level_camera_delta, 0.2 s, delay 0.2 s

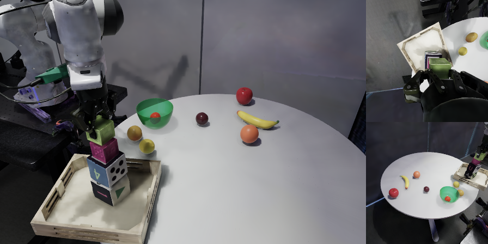R -223 474 648, -1 100 3, 53 -2 84, 48. Camera 721, 0 57 82, 100 0 0

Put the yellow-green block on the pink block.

R509498489496503499460
